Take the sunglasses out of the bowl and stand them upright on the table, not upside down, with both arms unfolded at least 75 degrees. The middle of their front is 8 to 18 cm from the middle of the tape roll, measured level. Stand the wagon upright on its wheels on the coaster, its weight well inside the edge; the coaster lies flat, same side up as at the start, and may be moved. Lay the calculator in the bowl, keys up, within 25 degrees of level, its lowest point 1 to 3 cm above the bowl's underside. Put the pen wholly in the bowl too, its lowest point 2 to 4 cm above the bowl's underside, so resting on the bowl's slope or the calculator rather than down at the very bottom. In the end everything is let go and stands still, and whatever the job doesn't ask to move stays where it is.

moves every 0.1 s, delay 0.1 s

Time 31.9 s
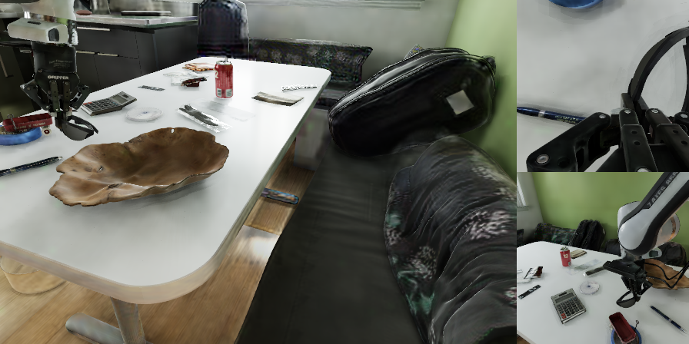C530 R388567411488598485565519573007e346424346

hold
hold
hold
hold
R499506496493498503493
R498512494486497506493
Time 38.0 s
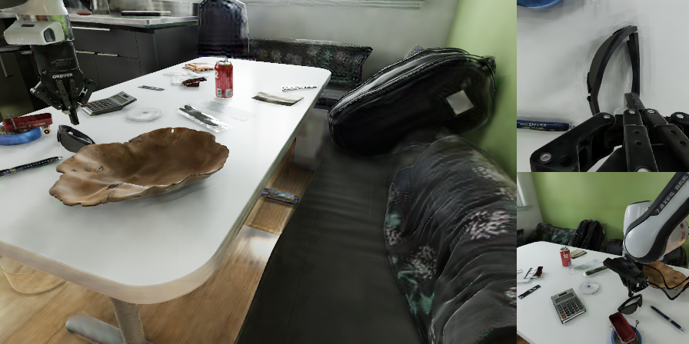C530 R393567417501600499567500575001e344423345

R497522497500503500498
R498526499
R501528500
R503525502
R505522503
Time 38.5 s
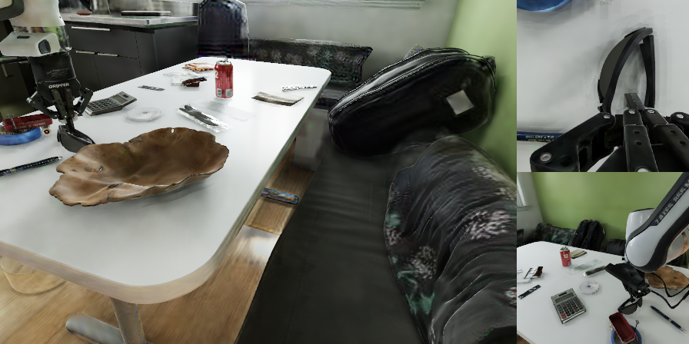C530 R391572415500600499568500573001e343425346

R505517505
R505513507
R504511508
R503510509
R503509508
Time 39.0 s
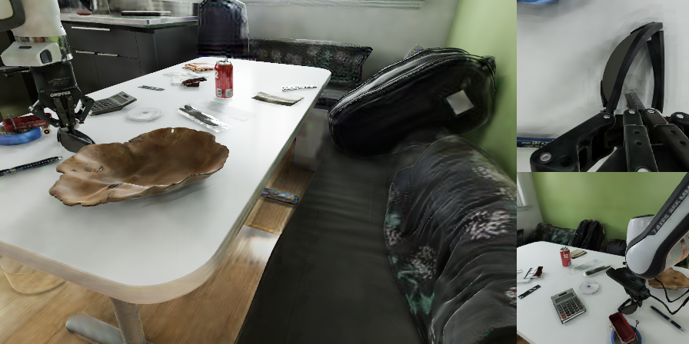C530 R391576414501600499569500573001e343427348

R503509508
R504509507
R504508507
R504508507500501501514
R504507506500501500507
R503506505500500500519
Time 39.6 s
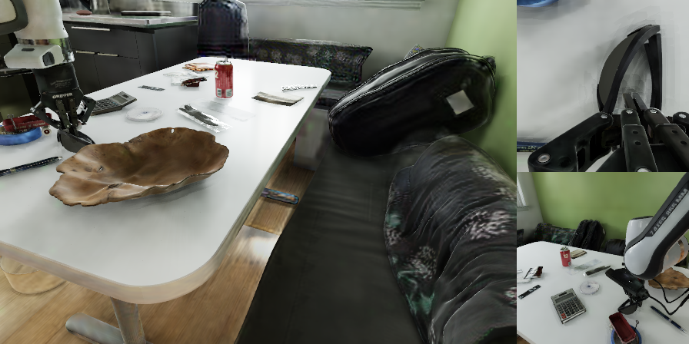C530 R392577415501600499569500573009e343428349

R502505504500500500511
R502504505500500500527
R505505506500500500518
R507505507499500500529
R508505507499500500523
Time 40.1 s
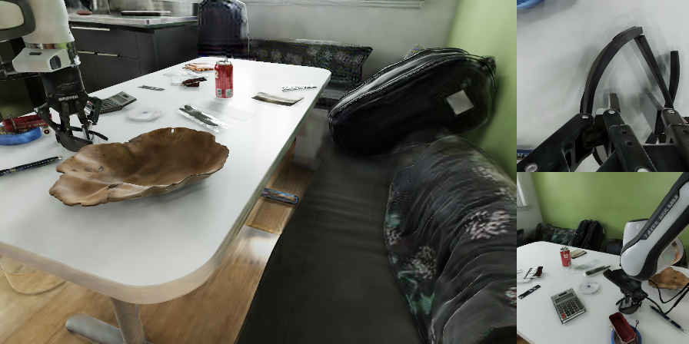C530 R393579418501600500569500572034e344431351

R507504507499500501527
R506503506499500501519
R504502505499500502520
R503501504498500502511
R501500503498500502513
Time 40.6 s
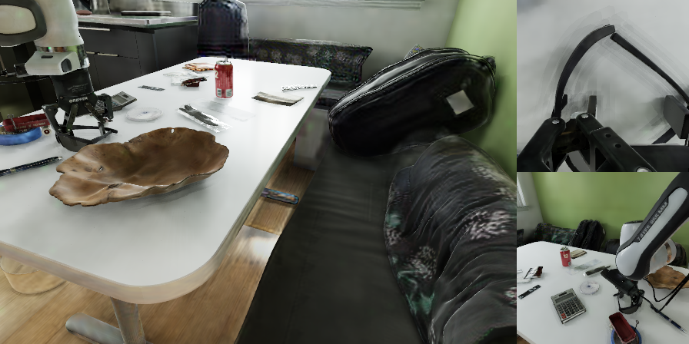C530 R397580421502600500569498572070e346434354

R500500501498500502506
R498495499498500501496
R497490498498500501493
R497479497
R497468496
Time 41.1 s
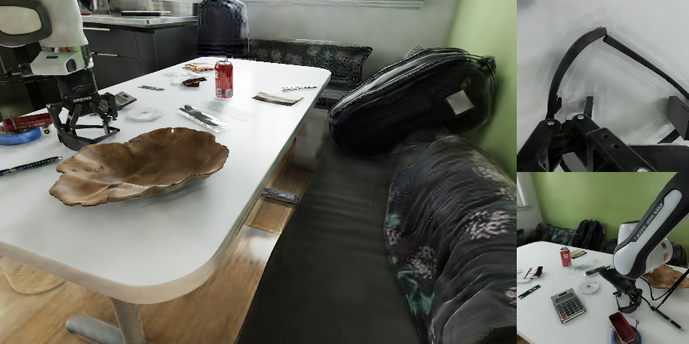C530 R398580423502600501569498572072e346434354

R496456494498499501500
R494447492
R490453491499491501500
R488463489499484501500
R485475488499478501500
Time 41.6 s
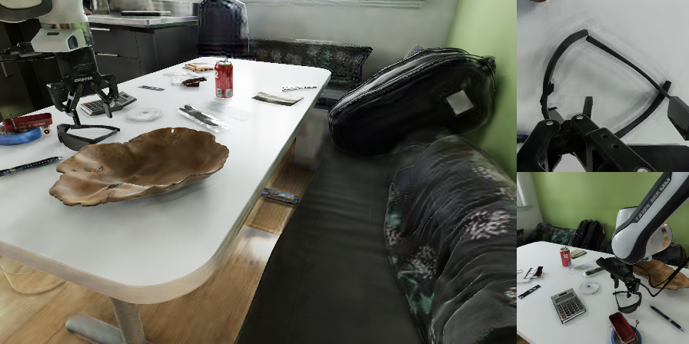C530 R399569426502600503565496576073e346429350

R485483489500474500500
R485488492500473500460
R486491496501472499460
R488492498502471499460
R489493499503471499466e515486489
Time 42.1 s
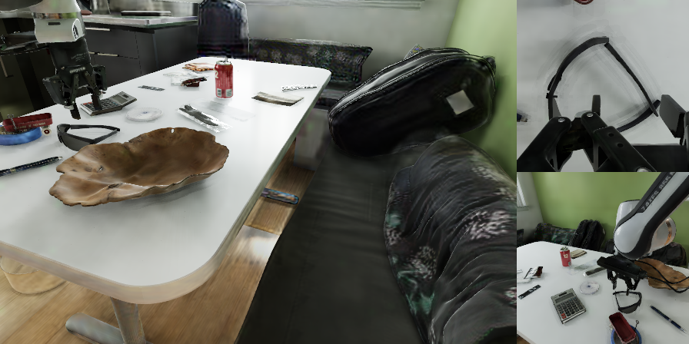C530 R396565428501600505542495591060e347426348

R490494498503471499475
R491495498503471499485
R493494495501480499494
R493495494501481499500
R493497494501481499500
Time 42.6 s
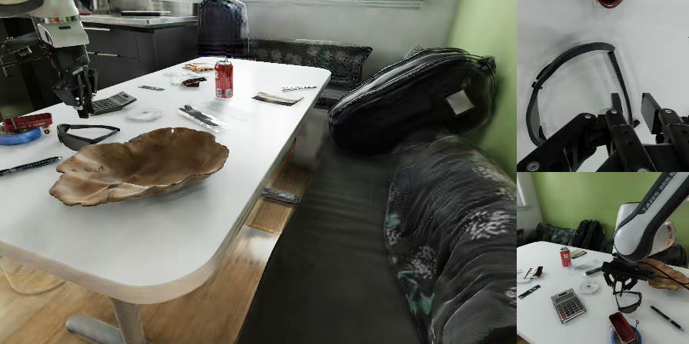C530 R393566431499599510507490599026e351425348

R493498494501481499500
R494499493501481499500
R496500493502480498500
R496501493502481498500
R497499491501487499500
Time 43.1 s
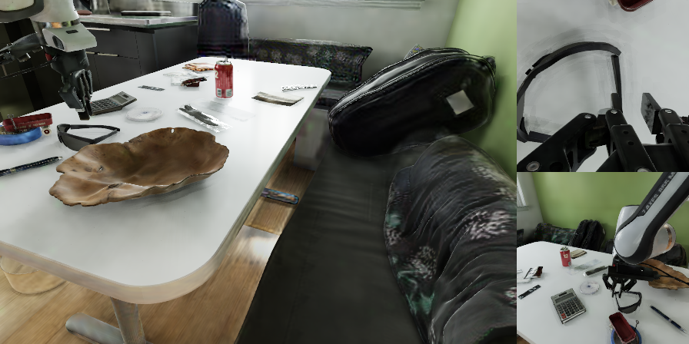C530 R392568433498599513484487598026e354426348

R497498490500492499500
R497497490499496499500
R496496490
R496496490
R497496490
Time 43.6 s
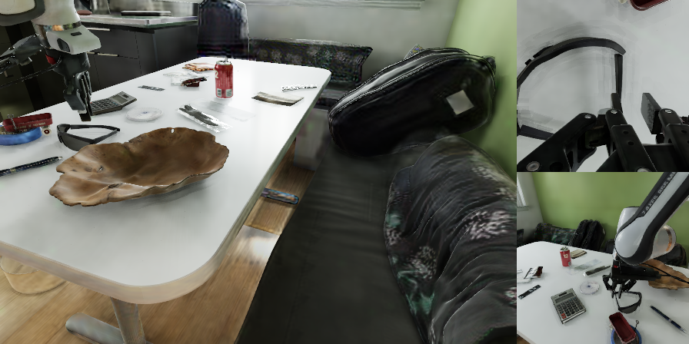C530 R392569433497599514477486596026e356426348

R497495491
R497495492
R497495495
R498497497
hold
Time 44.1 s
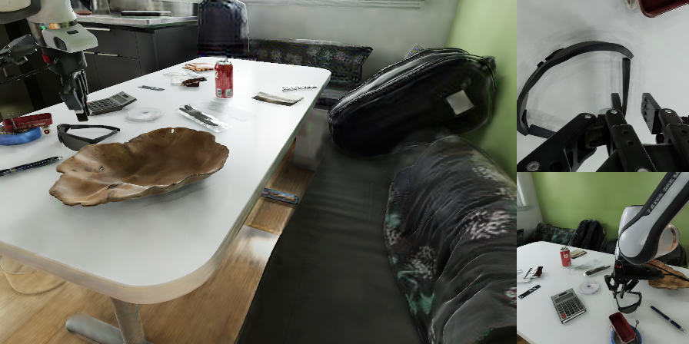C530 R391568431497599513475487596026e356424347

hold
R502502501
R502502501
R502501502
R502501502
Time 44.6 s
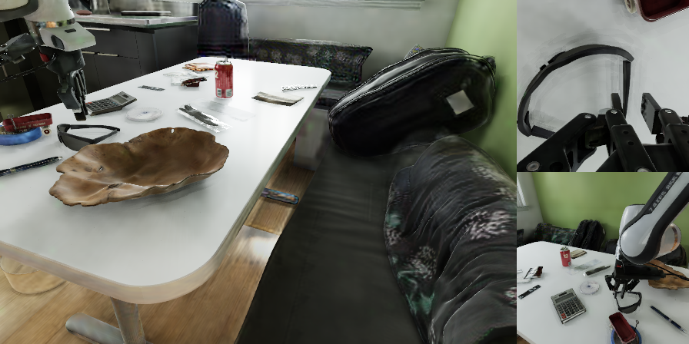C530 R390567430497599513475487596026e355424346

R501502502
R501502502
R501502502
R501502501
R501502501
R501502502
R500502502
R500501502
R500501502
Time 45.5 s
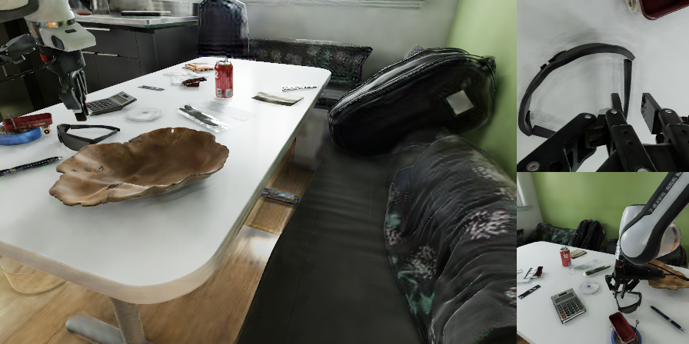C530 R391568430498599513475487596026e355424346

hold
hold
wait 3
R501505502500499501500
R503511505500498501500
R503517505
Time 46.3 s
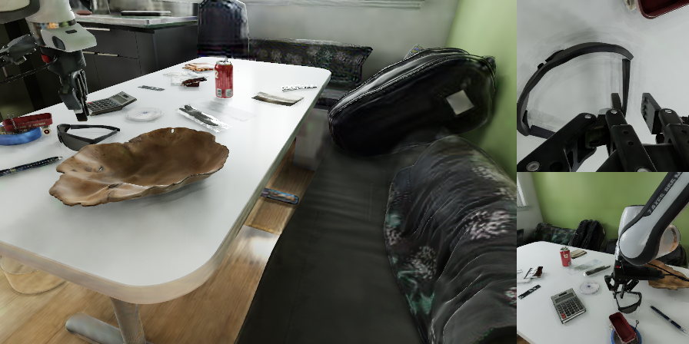C530 R391568431498599513475487596026e355425347

R502520504
R501519503
R500516503
R500511504502498502500
R499508504502498502500
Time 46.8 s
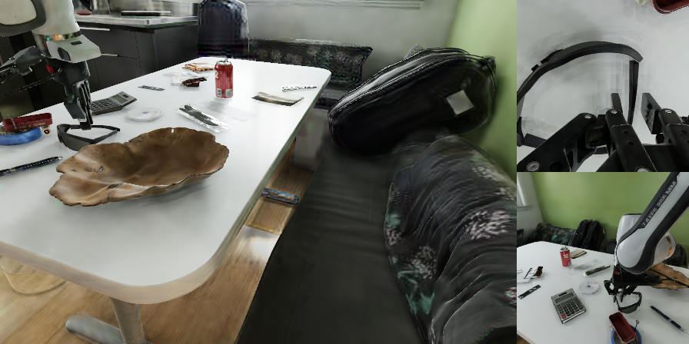C530 R392574431499599511474489596026e356428350

R499505504502499502500
R499503503502499502500
R499502503503499502500
R498502503503499503500
R498502502502499503500
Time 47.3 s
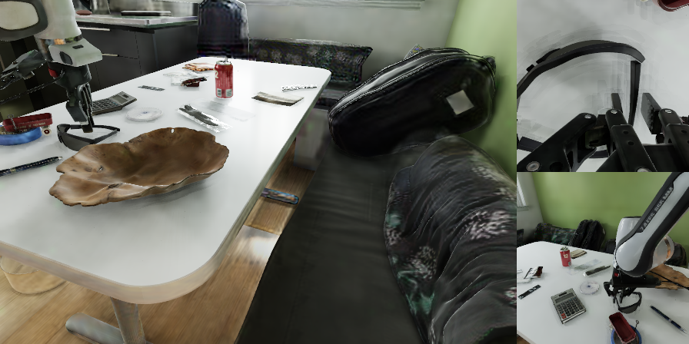C530 R392576432499599511474489596026e356430351

R499502501502499503500
R500501501502499502473
R500500501501499501473
R499500501500500500477
R498499501500500500486
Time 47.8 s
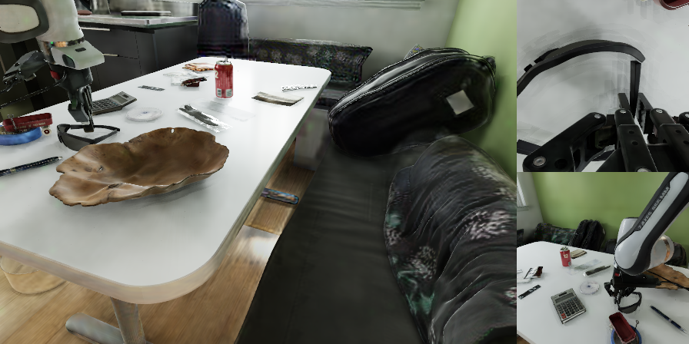C530 R392576432497599513473487595010e357430351

R498500500500500500494
R498500500500500500495
R499500499500500500495
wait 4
R498498502500492500495
R497496504500484500495
R496496506500478500495
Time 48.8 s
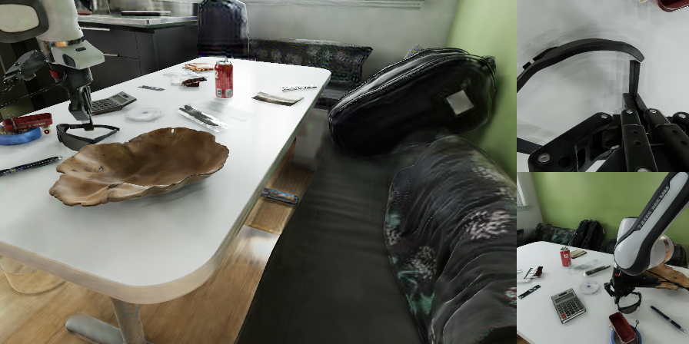C530 R391576432497599513472486595005e357430351

R497496507499475500495
R498497507498474501495
R498498506498473501495
R499498506498472500495
R499499505498472500495
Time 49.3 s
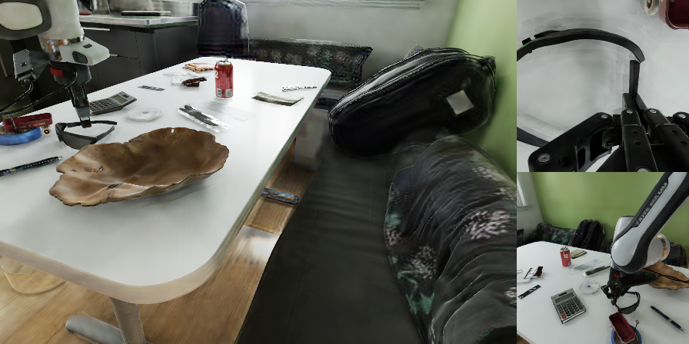C530 R388575436493599513443485581005e360430352

R498500505497472500495
R498501504497472500495
R498501504497472500495
R498502503497472499495
R500502502498479499496
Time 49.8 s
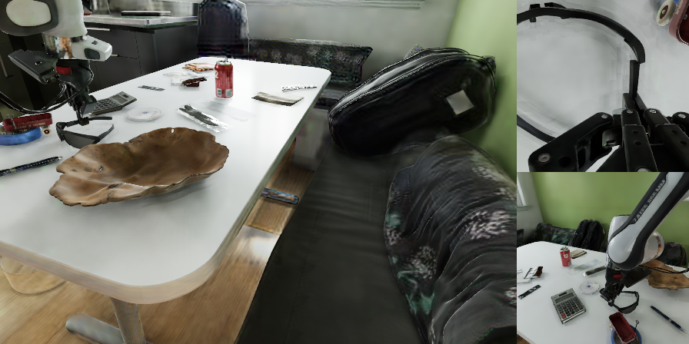C530 R385575438489599510419485557004e363431352

R502502500498486499496
R504501499497491500496
R505502498497494500496
R506502498497496500515
R506502497497497499515
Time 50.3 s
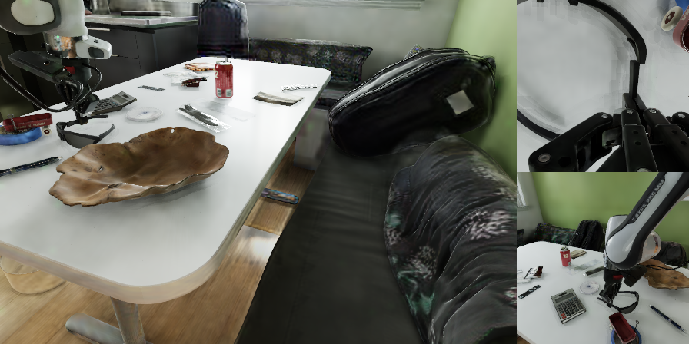C530 R384575439488599509412485545004e364432352

R506502497497497499514
R505501498497498499505
R503500499
hold
hold
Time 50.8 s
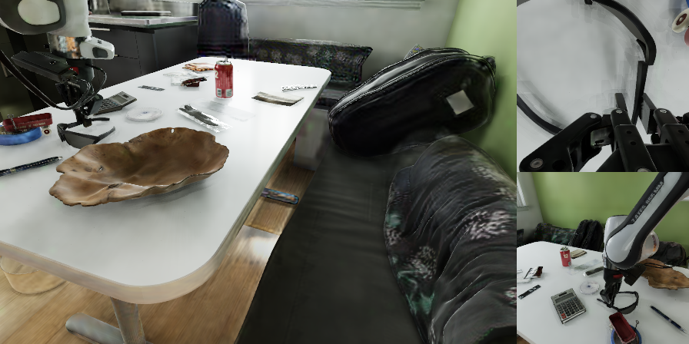C530 R385576438488599506410486541019e365432352

hold
hold
hold
hold
R500490500
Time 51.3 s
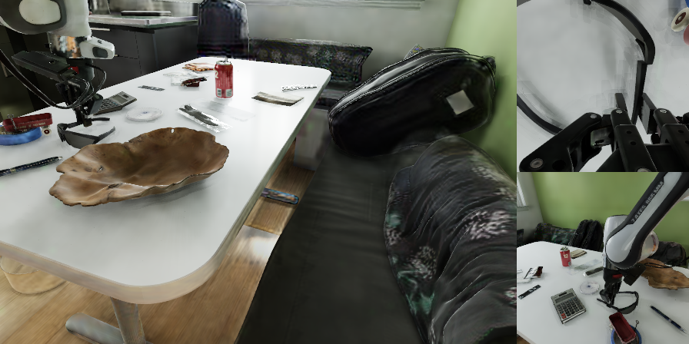C530 R386575438488599506410487542019e365432352

R500480500
R501467498500499499500
R502456496500497497500
R509451488499495495500
R513451481498494494500
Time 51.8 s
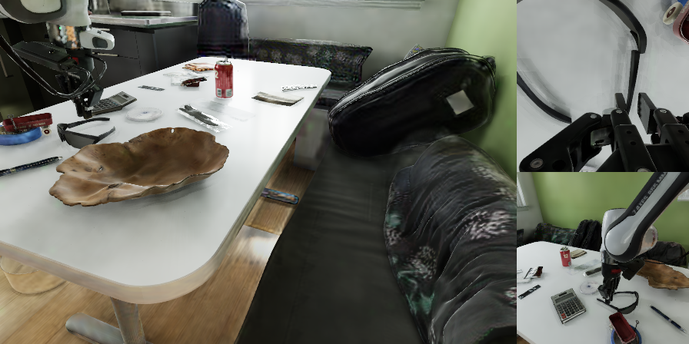C530 R387569440489599506409488541019e364429350

R519458472497493493500
R523465466497493493500
R526474462497493492507
R527481460498492492507
R527491460498491493505
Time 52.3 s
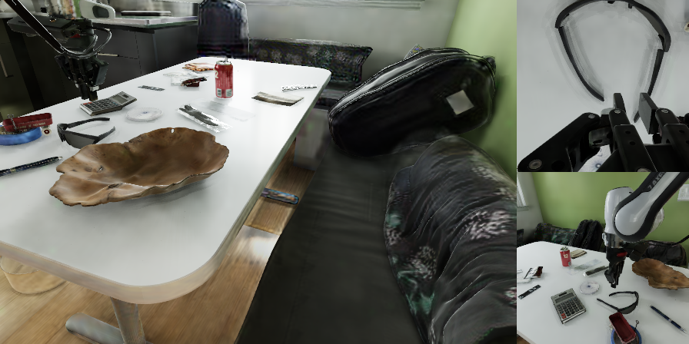C530 R395557435498600502406497534022e363422344

R527499461498490493500
R523509468499490493500
R517515475500491494500
R511516482501492495500e502499499
R506512489502493496500e501499499
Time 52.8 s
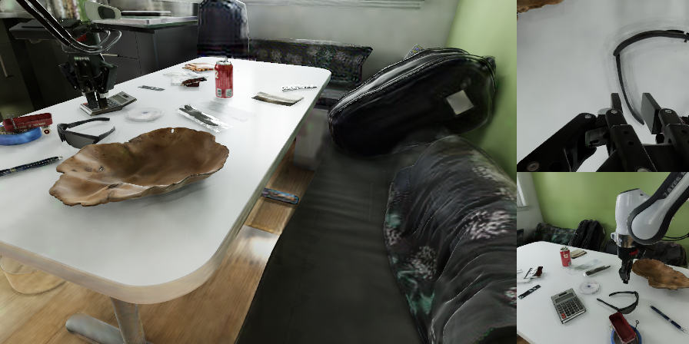C530 R406559422507600496404508526026e364419341

R504512494502494496500
R503512497502495497500
R502512498502495497500
R502512499502496498500
R501511499502496498500
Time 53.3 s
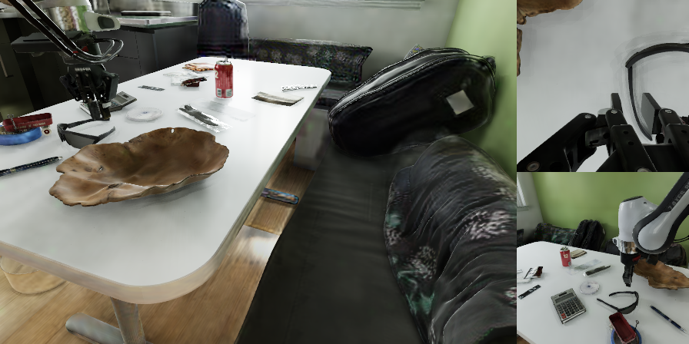C530 R408564419511599496403512521026e364421343

R501510500502496498500
R501510500502496498500
R500508500502496498500
R499506501502497498500
R499503501502497499500
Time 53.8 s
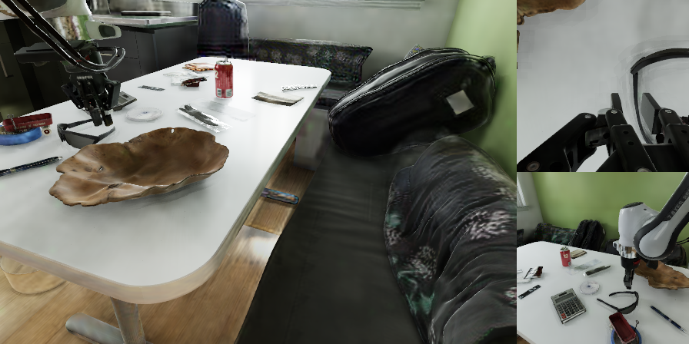C530 R409567418513599495403513519026e364423344

R499500502503497499500
R499499502503498499500
R499499502503498499500
R499499501502498499500
hold
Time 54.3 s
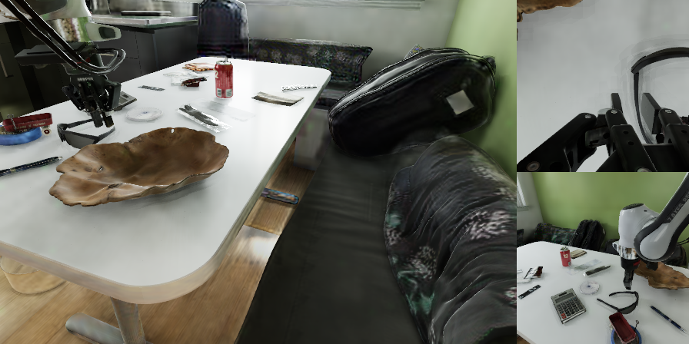C530 R409568419513599496403514519026e364423345

hold
R500499499
R501498499
R501498499
R500498499
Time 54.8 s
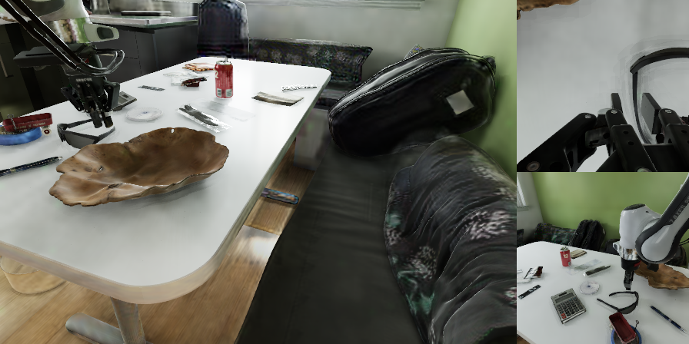C530 R409568419514599498403514517026e364423345

R499498499
R499498500
R498498500
R499498500
R499498499
R499499499
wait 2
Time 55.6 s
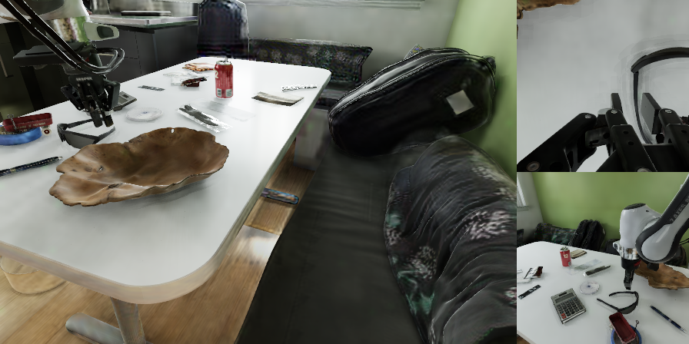C530 R409568419514599498403515517026e364423345

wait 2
R498495505500496500500
R497490510500492500500
R496495514500488500500
R496502517500487500500
R498507514500490500500
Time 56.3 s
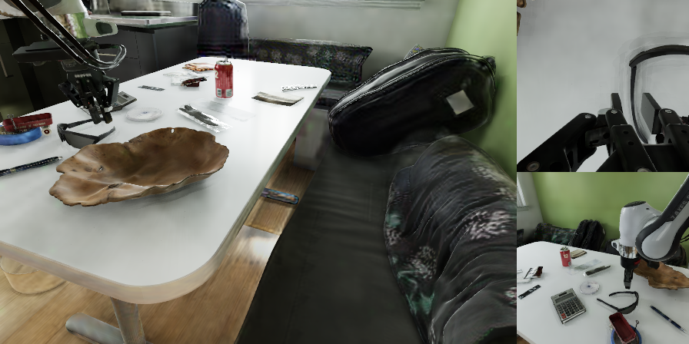C530 R408566420514599499402514510026e363422344

R501509511500494500500
R504510509500497500500
R506512509
R506513509
R506514510
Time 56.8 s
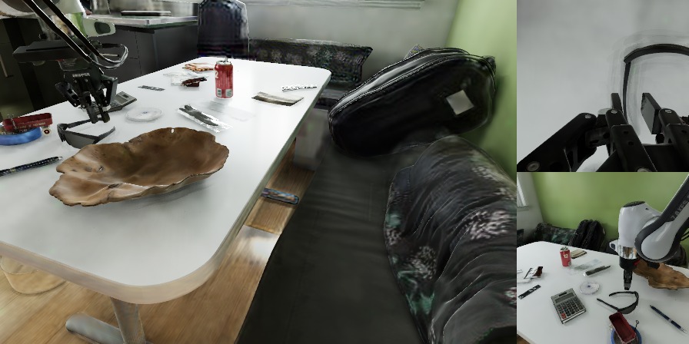C530 R406566421514599500401514504026e363422344

R505521510
R505527510
R505527510
R505525510
R505521511
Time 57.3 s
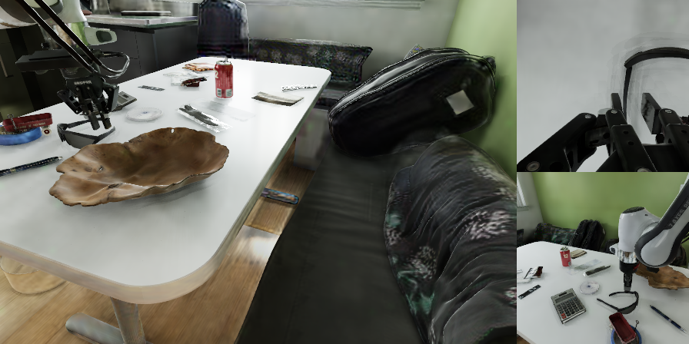C530 R406571421514599499401514503026e364424346

R505517511
R505513511
R504512510
R504510510
R504510510
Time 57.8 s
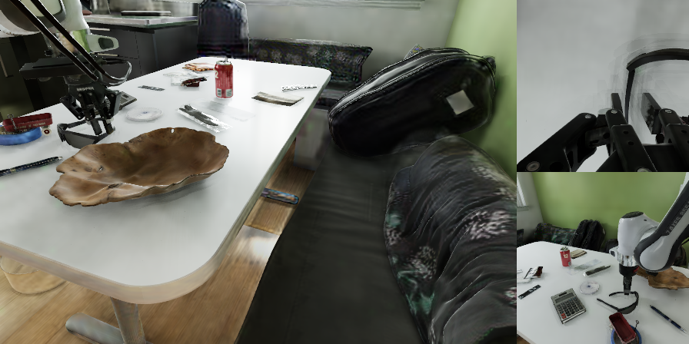C530 R407574421514599499401514503026e364427348

R504510510
R504510510
R503509508501500500473
R503507505500500500473
R501504503500500500477
R500501502500500500486
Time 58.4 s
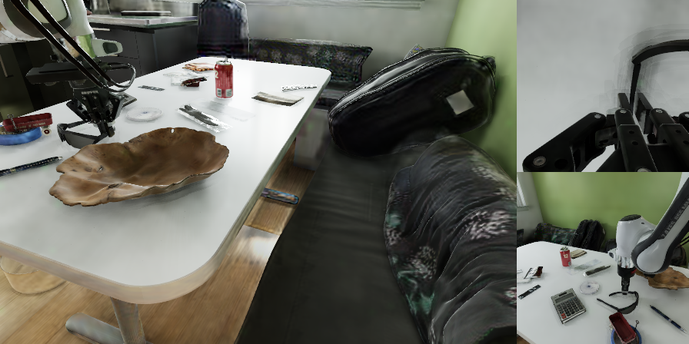C530 R408576423514599500401514503010e365429350

R499499500500500500494
R499499498500500500495
R499499498500500500495
R499499498
R499499498
R499499498
R499499498
R502497497500508500495
R504495497500516500495
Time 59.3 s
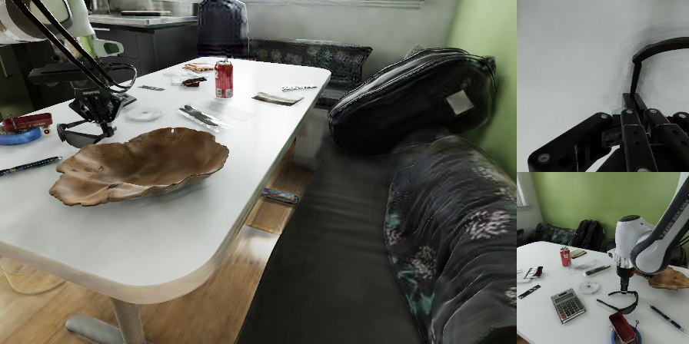C530 R408577424514599500401514503005e366429350

R507495496499523500495
R508495495499527500495
R508496496498529500495
R507496497498529500495
R507497497498529500495
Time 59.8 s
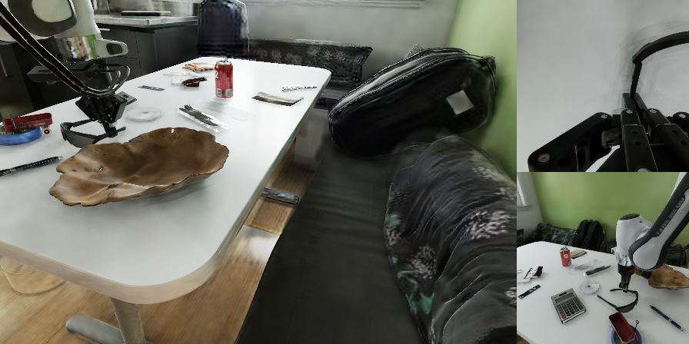C530 R410576422513599498404513526005e365429350

R507499498498529499495
R507500497498530499495
R507500497498530499495
R505500498498522499495
R503499500498515499495
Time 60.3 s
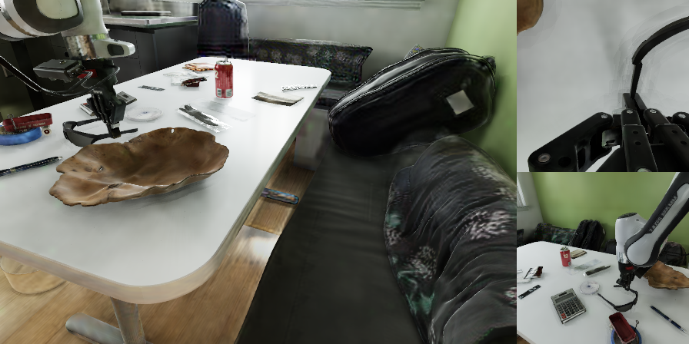C530 R414576420511599493421513560005e364430351

R501499501498510500495
R500499501498507500495
R499499501498505500515
R499499501498504499515
R499499502499503499514
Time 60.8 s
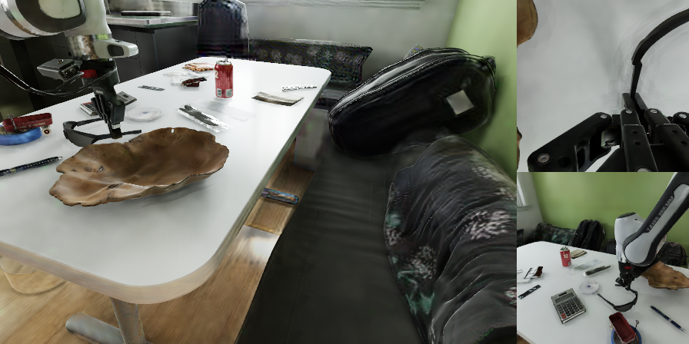C530 R414576420510599492427513567005e364431352

R499500502499502500505
hold
hold
R502500499
hold
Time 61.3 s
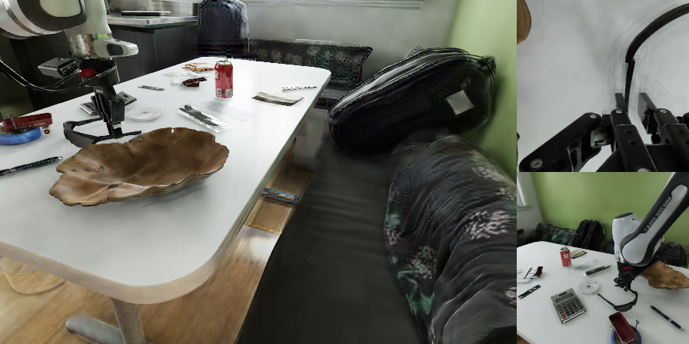C530 R414575420510599490428514568020e362431352

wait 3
R500489500
R500478500
R499465502503499502500
R498454505505499505500
R494454515508499508500
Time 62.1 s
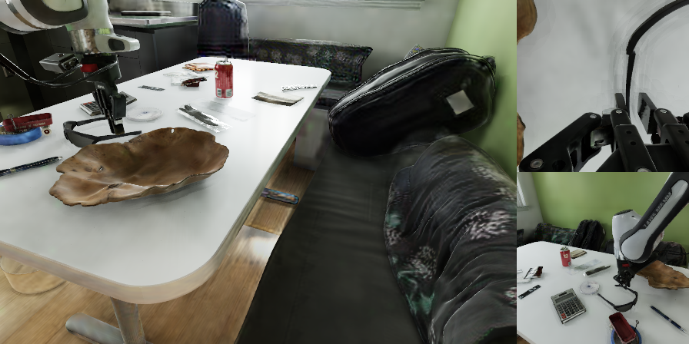C530 R415572422510599491429513569020e363430351

R492459522510499512500
R491471531512498514500
R492481538513498514500
R493489543513498514517
R493495546513498514517
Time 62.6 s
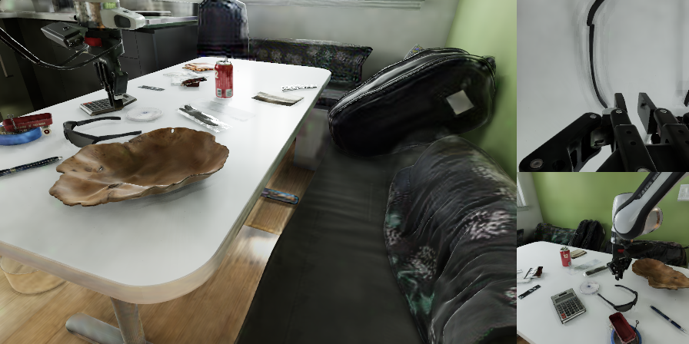C530 R412560433497600505429494571021e367425347

R494500548513498513514
R496505550513498513506
R497508550513498513500
R498510551513498513500
R499511552513498513500
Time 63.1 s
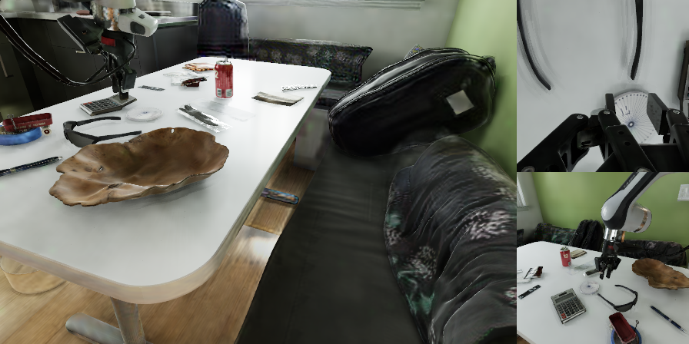C530 R408558449480596521433471568037e375431349

R499511552514499513500
R499512552514499513500
R500513552514499513500
R502511538510499509500
R503511536510499508500
